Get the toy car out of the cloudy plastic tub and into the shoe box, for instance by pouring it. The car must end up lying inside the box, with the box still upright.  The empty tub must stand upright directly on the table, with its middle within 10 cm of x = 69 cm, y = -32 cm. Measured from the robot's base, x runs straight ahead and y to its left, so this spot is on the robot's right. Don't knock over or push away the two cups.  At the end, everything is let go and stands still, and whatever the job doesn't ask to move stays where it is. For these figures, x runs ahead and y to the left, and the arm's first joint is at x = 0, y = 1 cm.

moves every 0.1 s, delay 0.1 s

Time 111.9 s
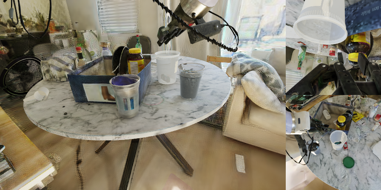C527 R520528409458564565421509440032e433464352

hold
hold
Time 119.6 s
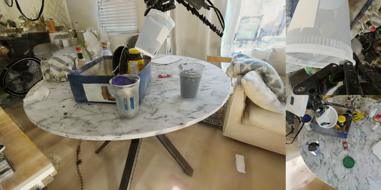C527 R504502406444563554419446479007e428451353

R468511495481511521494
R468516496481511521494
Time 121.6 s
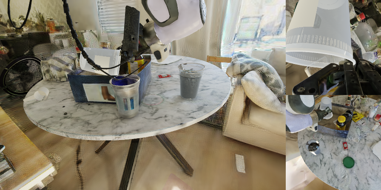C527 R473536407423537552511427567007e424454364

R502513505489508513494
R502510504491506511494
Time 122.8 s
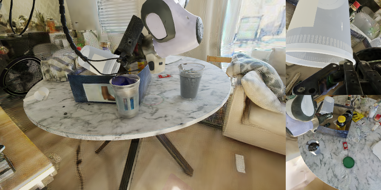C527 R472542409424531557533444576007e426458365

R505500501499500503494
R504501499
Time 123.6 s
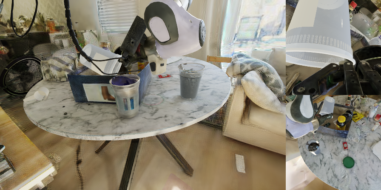C527 R473542409423529557535445576007e428460363

hold
hold
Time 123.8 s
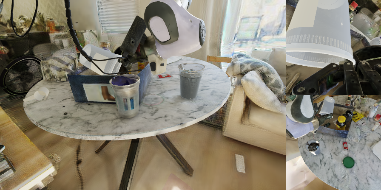C527 R473542409423530556535445576007e428460363

hold
hold
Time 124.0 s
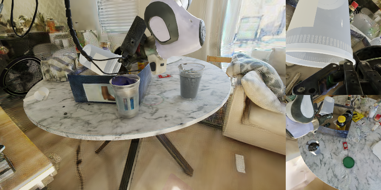C527 R473542409423530556535445576007e428460363

R507491501501499494494
R515483502502498489494
R524474503503497481494
R530468504503496475494
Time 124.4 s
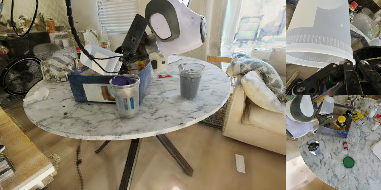C527 R476540409424533556530442576007e427458362

R533465505503496472494
R533464507502495471494
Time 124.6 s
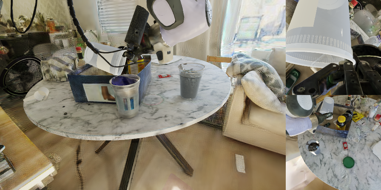C527 R481534410428542555521438575007e426455362

R533465508503495470494
R534467508503495470494
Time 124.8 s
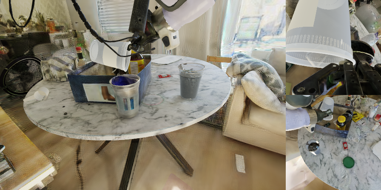C527 R485530410432549554513435575007e424452362

R535469507503495470494
R536469506503494471494
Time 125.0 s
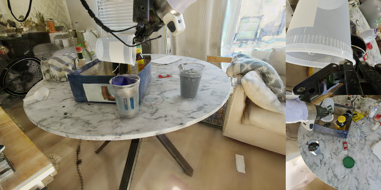C527 R490524412438557553502433574007e422448363

R536470506503494471494
R537471507503494471494
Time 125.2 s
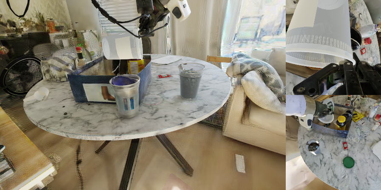C527 R497518413447566553488433573007e419444363

R537474508503494471494
R537475508503494471494
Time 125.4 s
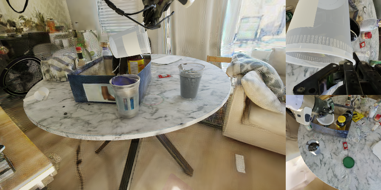C527 R502515413453571553480434572007e418442363

R536479508503494471494
R536482508503494471494
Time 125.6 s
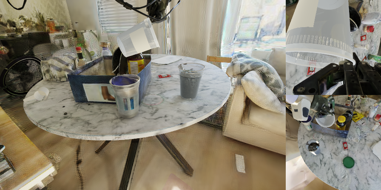C527 R507511414462576553469436570007e417440363

R534488508503494471494
R531494508503494471494e481481503
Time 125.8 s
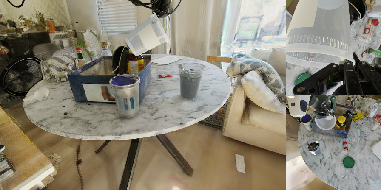C527 R515508416475581553456441568007e415438364

R527503508504494471494e479480504
R523508509504494472494
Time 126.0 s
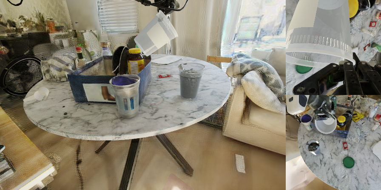C527 R520507417483583553448446567007e413437365

R517516509504494472494
R514521510505494472494
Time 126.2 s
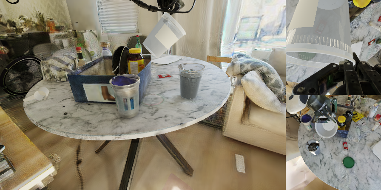C527 R525509418493584553439454565007e412436366

R510527512506494472494
R507531511506494473494
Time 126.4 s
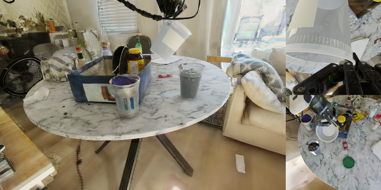C527 R528513420503584554431463562007e410435367

R503536509506495473494
R500538508506495472494
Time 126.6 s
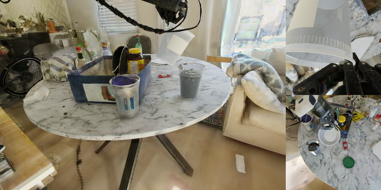C527 R531520423514581557423473558007e408435369

R497541506505496472494
R494540503504496473494
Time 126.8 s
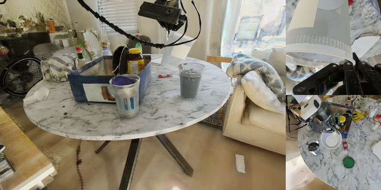C527 R532526425523576560419482555007e407435371

R493528499502498480494
R495524497501498482494
